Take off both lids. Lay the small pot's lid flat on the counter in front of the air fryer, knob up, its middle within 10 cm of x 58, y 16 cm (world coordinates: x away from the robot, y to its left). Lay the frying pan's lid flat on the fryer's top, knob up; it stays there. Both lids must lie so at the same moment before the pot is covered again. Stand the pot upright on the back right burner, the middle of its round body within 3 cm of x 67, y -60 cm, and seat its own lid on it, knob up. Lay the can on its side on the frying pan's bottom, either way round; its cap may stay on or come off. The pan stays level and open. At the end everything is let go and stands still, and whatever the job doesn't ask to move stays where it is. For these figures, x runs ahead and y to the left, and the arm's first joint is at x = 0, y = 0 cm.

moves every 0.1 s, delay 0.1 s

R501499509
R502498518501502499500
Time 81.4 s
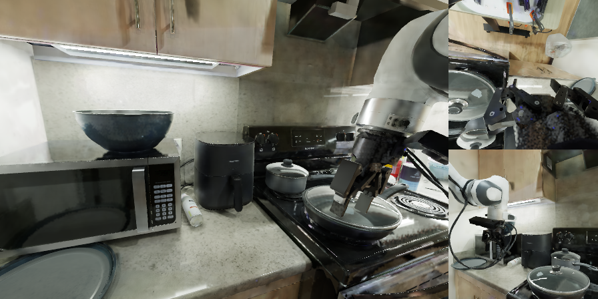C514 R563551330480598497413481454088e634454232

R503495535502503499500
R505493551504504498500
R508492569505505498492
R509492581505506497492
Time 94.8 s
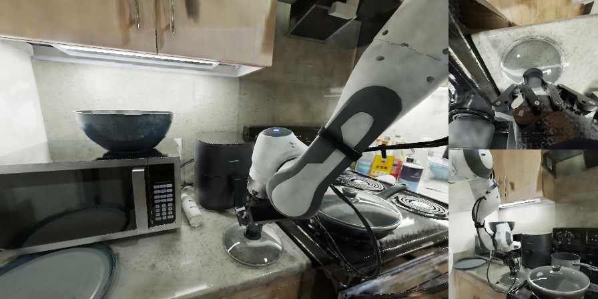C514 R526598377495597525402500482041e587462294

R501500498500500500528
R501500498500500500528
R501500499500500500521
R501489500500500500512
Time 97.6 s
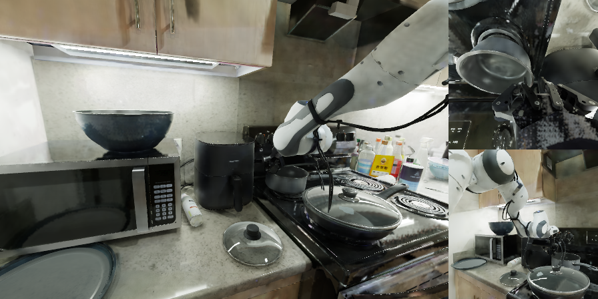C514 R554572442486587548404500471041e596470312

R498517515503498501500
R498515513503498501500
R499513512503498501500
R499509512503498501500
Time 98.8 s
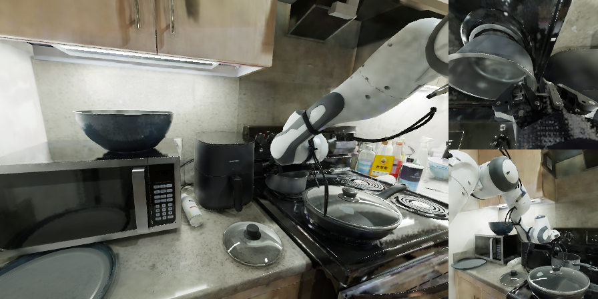C514 R554579446484585550405500469041e595475316

hold
hold
R499498498
R500499498
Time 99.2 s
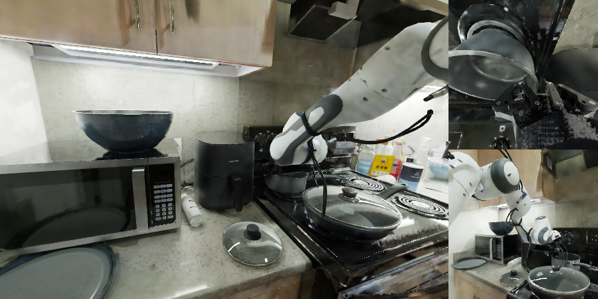C514 R553579447484585550405500469041e595476317

R501499498
R501499498
R501499498
R501499498
R501499498
R501499498
R501499498
R501499498
R501499498
R501499498
R501499498
R501500498
R501500498
R501500498
R501501498
R501500498
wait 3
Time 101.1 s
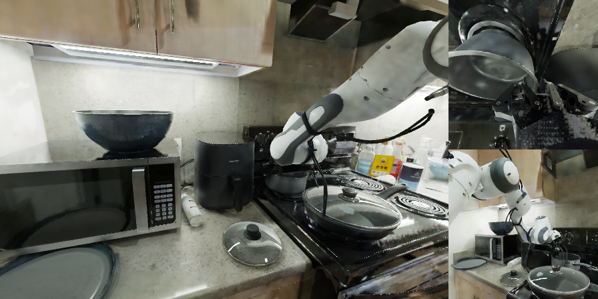C514 R553579446484585550405500469041e595475317

hold
hold
R500500500500500500460
R499500500500500500460
R499500500500500500462
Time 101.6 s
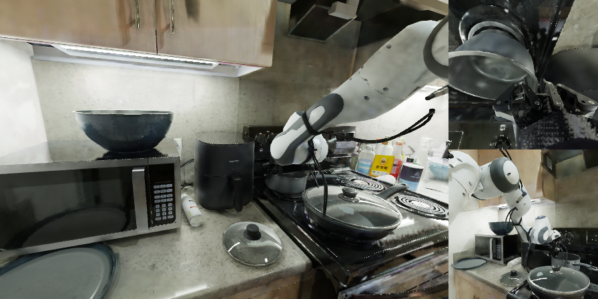C514 R554579446484585550405500469034e595475317

R499501500500500500472
R499500500500500500482
R500500500500500500491
R499491500500500500493
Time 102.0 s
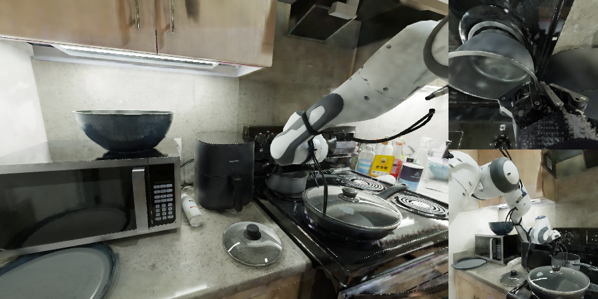C514 R554579446484585550405500469008e595475317

R499482501500500500493
R500471501500500500493
R500460502
R505456505
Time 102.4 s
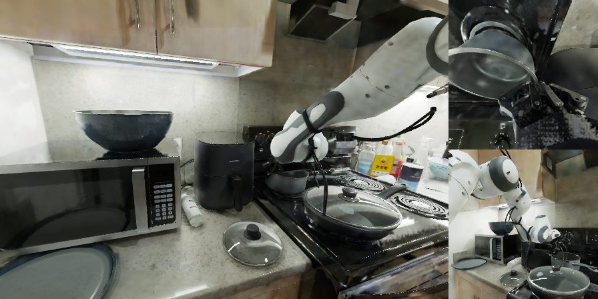C514 R554576446484585549405500469008e595474316

R510457507501502500493
R523466512502503500493
R533475516502505500493
R549484521501507500493
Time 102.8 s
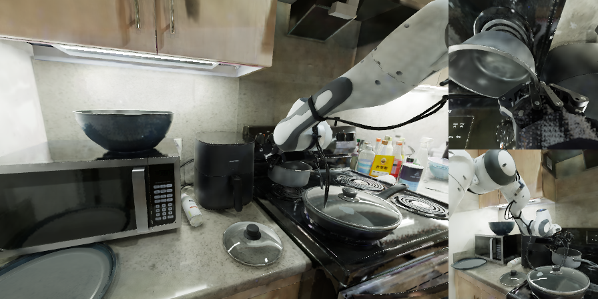C514 R557568447485586549404500471008e597471313

R561489524501508500493
R572490527501509500493
R578489530502509500493
R579490532502509500493
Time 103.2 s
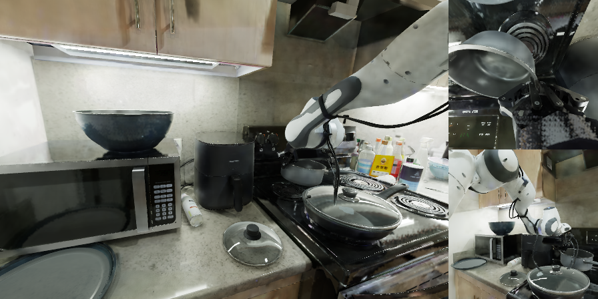C514 R575567451490586550402499481008e601470314

R579490534502508499493
R577490536502508499493
R576491539503508499493
R576493541503508499493
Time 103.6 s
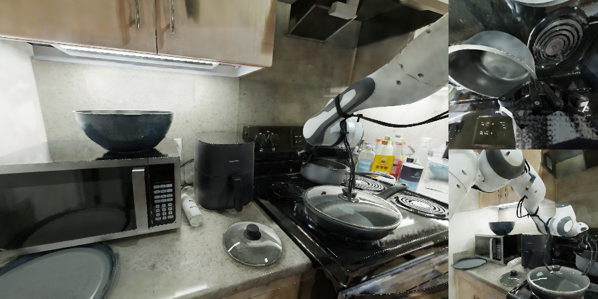C514 R601566456496586551400499493008e608471316

R577494542503508499493
R578495543502509499493
R579494544502509499493
R578494544503508499493
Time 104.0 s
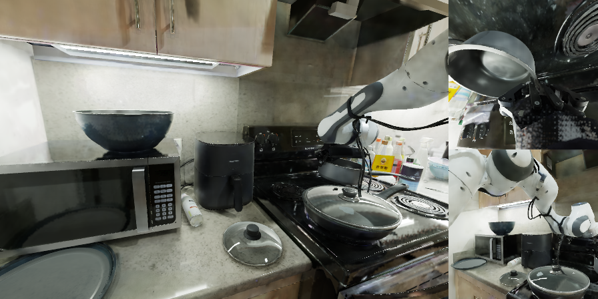C514 R625567462502586550400499505008e614475320

R576494544503508498493
R569496542503507498493
R562498540503506498493
R550504536503504499493
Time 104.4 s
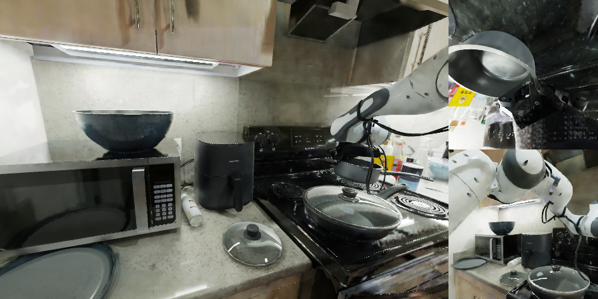C514 R647567469507586550401499515008e620482326

R542509533503504499493
R532514528503502499493
R524517525503501498493
R516516521
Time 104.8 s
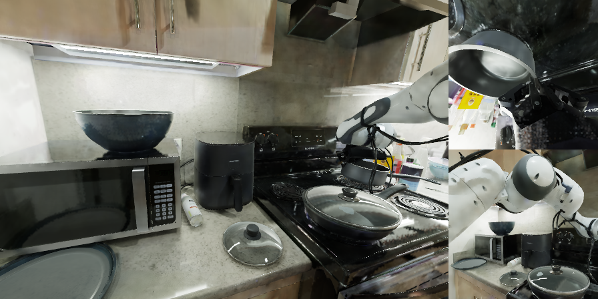C514 R659571473510586550402499520008e625489330

R512514519503500498493
R509510518503500499493
R509507517504500499493
R508508515503500499493
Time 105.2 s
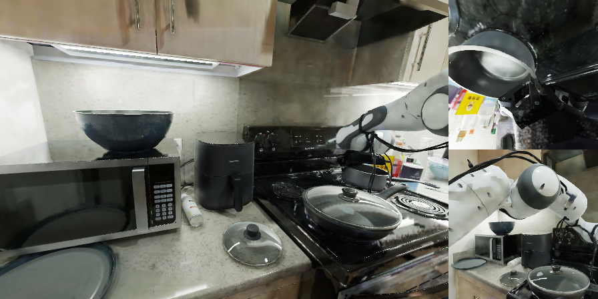C514 R661577475510587549402500521008e626494333

R508510513503500499493
R507509512503500499493
R507507511503500499493
R507505511503500499493
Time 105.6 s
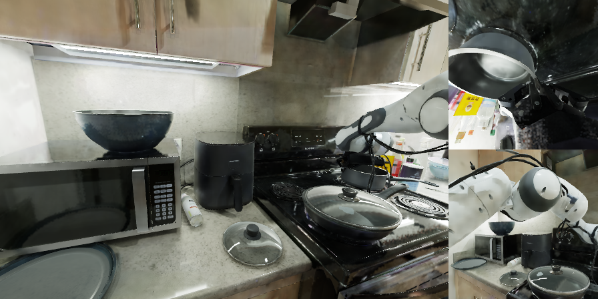C514 R661578476510587549402500521008e626496333

R507504511503500499493
R507504511503500499493
R507504511503500499493
R507503510503500499493
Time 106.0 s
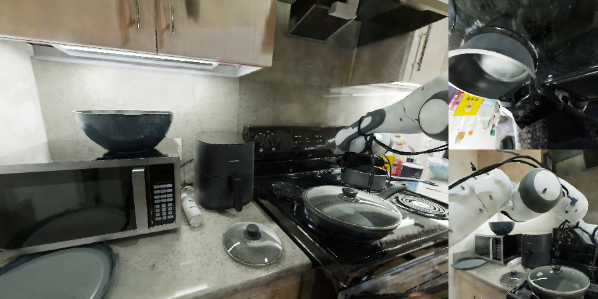C514 R661579476511586549402500521008e626497334

R505502508
R503502505
R500502502
R499502501
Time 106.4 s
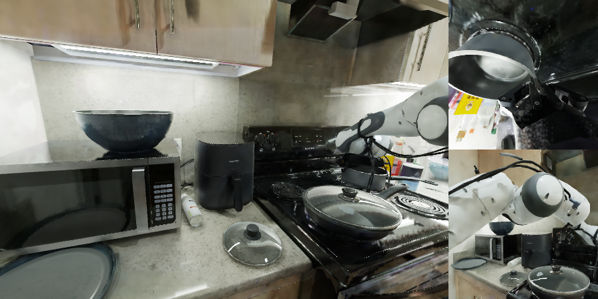C514 R663579478512585551402501521008e627499335

R498502500
R498502499
R498502499
R498502499
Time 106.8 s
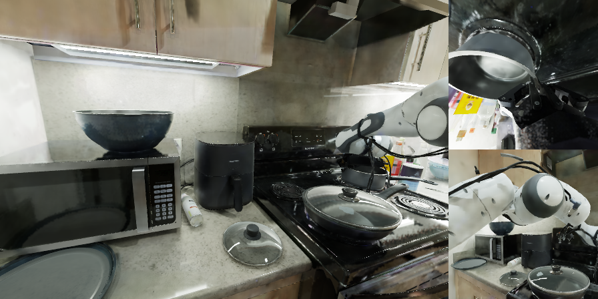C514 R663579479512585552402500521008e627499335

R498502499
R498502498
R499502498
R499501498
R499501498
R499501498500500500524
R499501498500500500524
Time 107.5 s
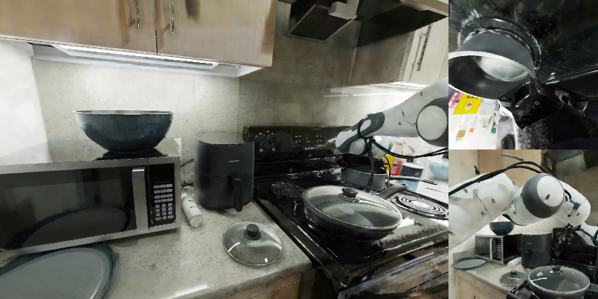C514 R663579479511585552402500521008e627500335

R499501498500500500523
R501499498500500500514
R503486498
R503476499
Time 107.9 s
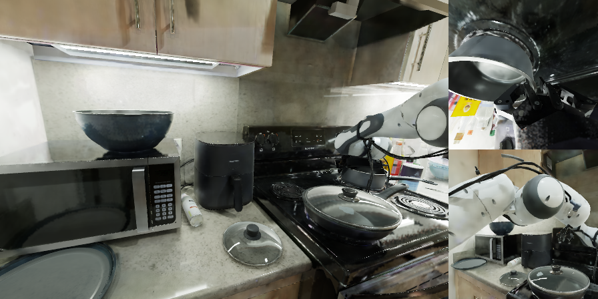C514 R662581479511585552402500521032e627500335

R502461498
R501450496
R498447487497502501500
R496449478494504501500
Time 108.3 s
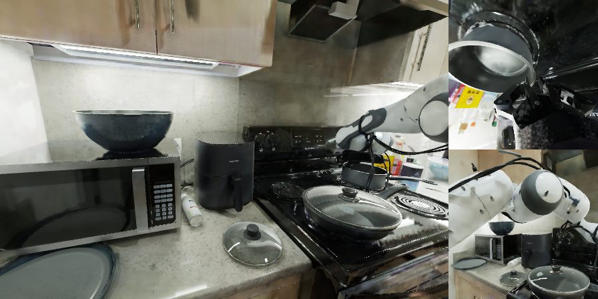C514 R663572480511583555402499521032e626496333

R490457461492507501510
R485464447491511502510
R478468430489515503519
R474469416488518504510
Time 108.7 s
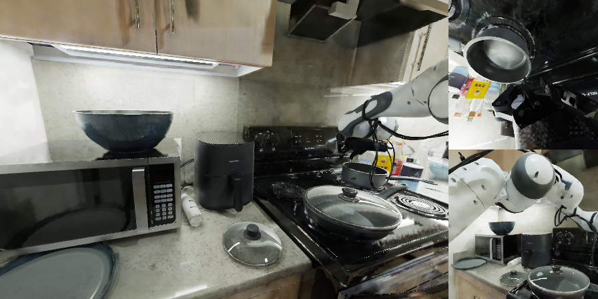C514 R660559475513585552403500524043e623486328

R472468406487521505519
R470468399488522505510
R468472397490524504516
R467476398493525502507
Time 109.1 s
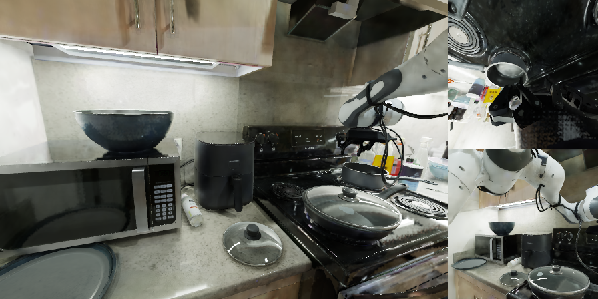C514 R651550456519589542408500540062e615470315

R466484404496525501510
R466489411498525500500
R469494420501524498506
R472496428502524497500
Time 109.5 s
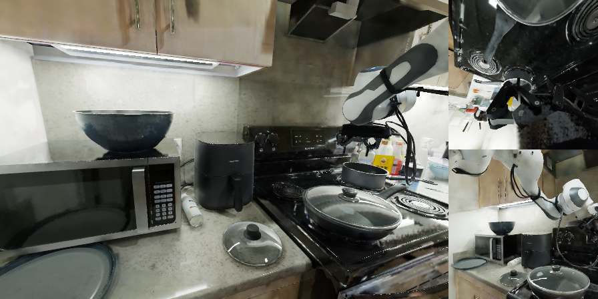C514 R640546434528589534419503558073e611457298

R474498434504524495500
R476499439506525494500
R477500442508526492500
R476501444509527491500
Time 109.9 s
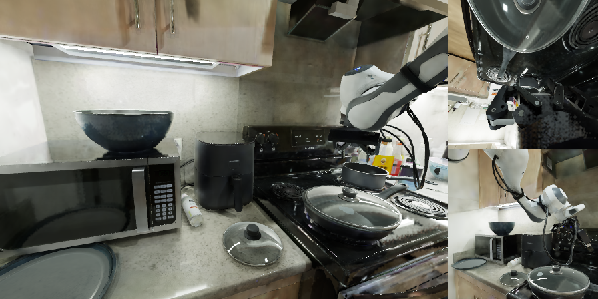C514 R629547417540586531432506573075e612452286

R475502445510528489500
R474501447511528488500
R477503452511526487500
R480505457511525488500
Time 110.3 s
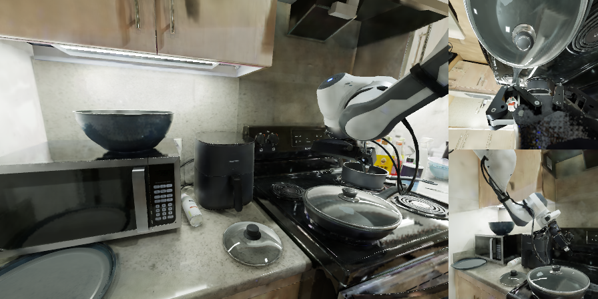C514 R617551402555579526451506587075e611451281

R488510466510521489500
R494515475509518491500
R501518485508514492500
R505519492506512493500
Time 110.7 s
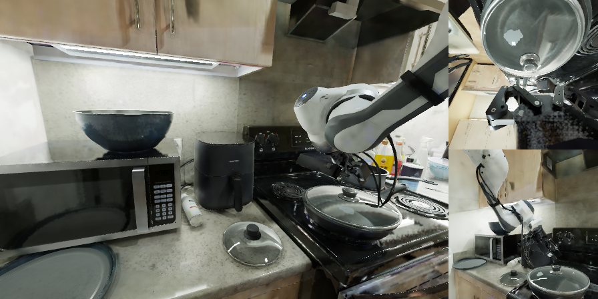C514 R609557391565573521466504594075e607451281

R507516497505509494500
R508512500505508495500
R507509502505506496500
R507506503505505497500
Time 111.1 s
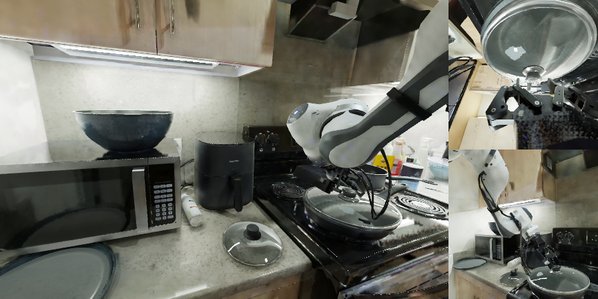C514 R608565388569571518472504596075e604453284

R506504505505504498500
R505503505505504498500
R505500506505503499500
R505498506504503499500
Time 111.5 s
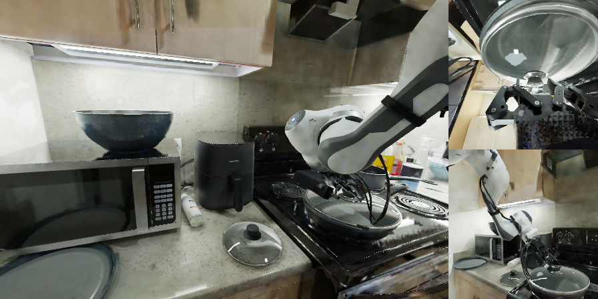C514 R609569387570570517473504596075e602453286

R505495507504503499500
R505494507504503499500
R505494507505503499500
R505494507505503499500
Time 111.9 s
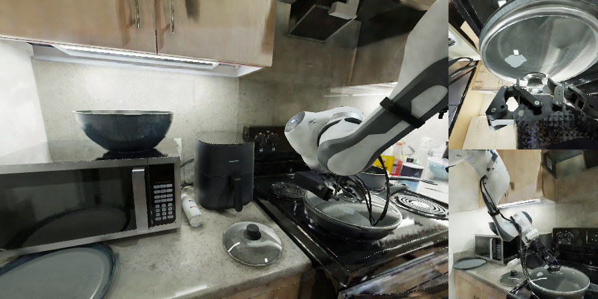C514 R609569387570569517473504596075e601454287

R505494506504502499500
R504495505503502499500
R503496504
R501497502
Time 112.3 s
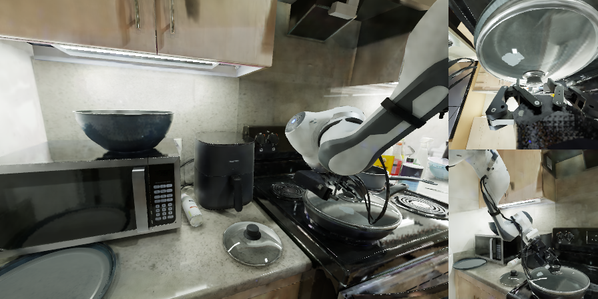C514 R610568388571569518475500597075e602454287

R500498501
hold
hold
hold
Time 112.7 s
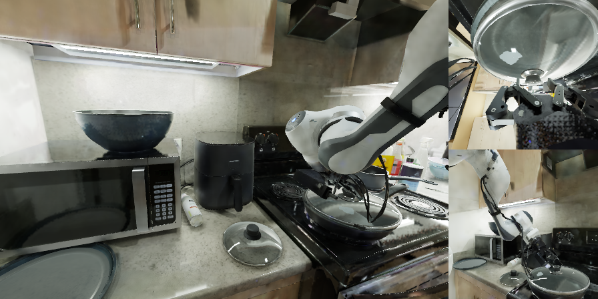C514 R610568389571568518476499597075e602454287

hold
hold
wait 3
R501499499499500500460
R500499500499500500460
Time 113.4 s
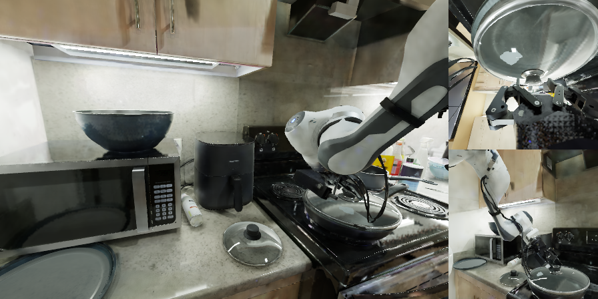C514 R610568389571568518476500597074e601454287

R500500500499500500460
R500500500499500500460
R500500499499500500460
R499500500500499501460
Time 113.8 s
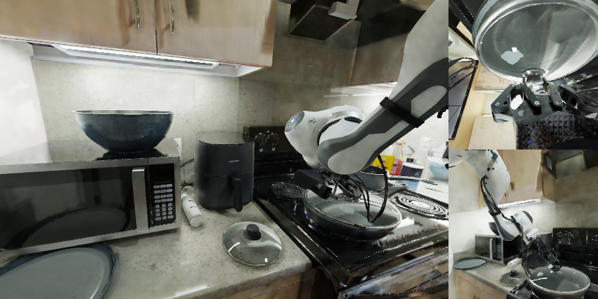C514 R610567389572568518476500597048e601454287

R499491500500499501460
R499482500500499501460
R498468502
R497454503499498501490
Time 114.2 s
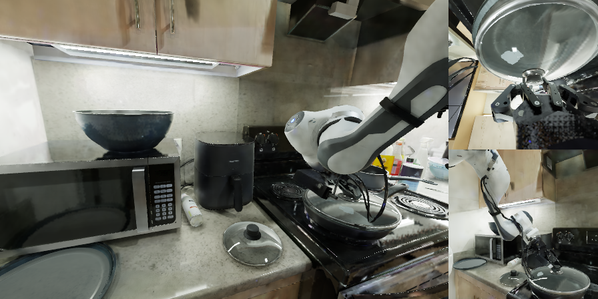C514 R610567389572568518476500597048e602454286

R491444511499494501490
R485440517499491502490
R477437527499486502490
R471434535499482501490
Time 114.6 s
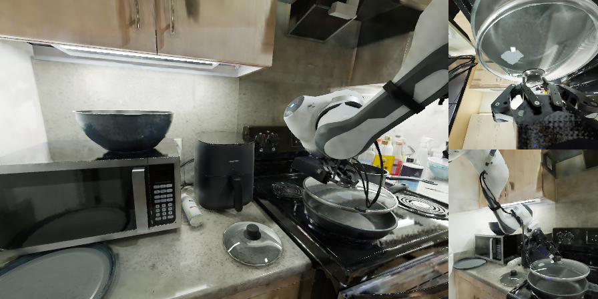C514 R608556394570568522471500596048e604452284

R467431541499479500490
R464428546499477500490
R459429549500474500490
R454431550500471501490
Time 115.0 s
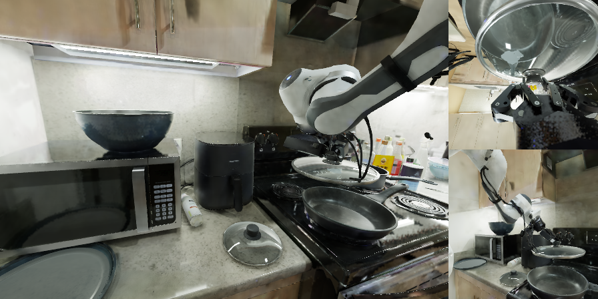C514 R598539406564569533453501588048e605452282

R447438546500469501490
R442445542500468501490
R436456533500467501490
R432465527500467501490
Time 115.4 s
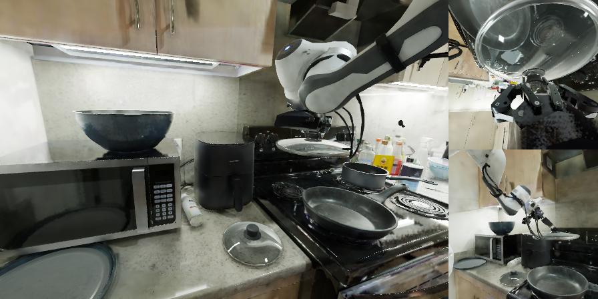C514 R583523418552569550429502571048e604452282

R429475520499467501490
R427481515499467501490
R426485511500467502490
R426487509500466502490
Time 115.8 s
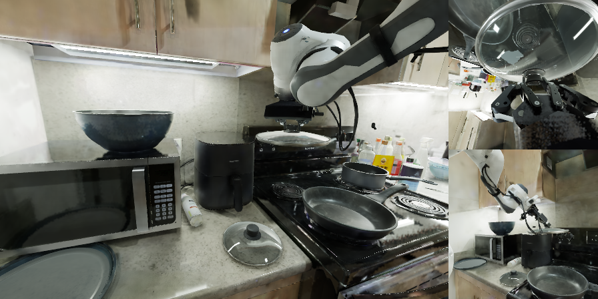C514 R563518423533570563411502545048e603452282

R427487507500466502490
R427486507500467502490
R427485508501467502490
R426484509502467502490
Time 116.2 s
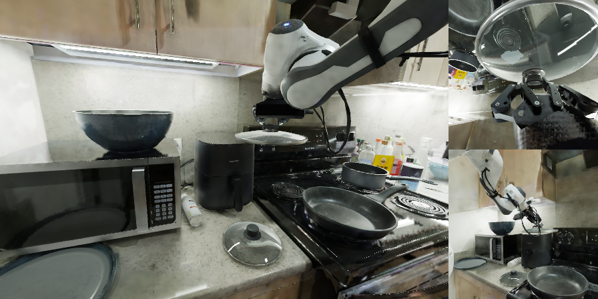C514 R542518424511572568401502514048e600453284

R426485515502467503490
R427485521502468503490
R432485533503471503490
R437484543504474503490
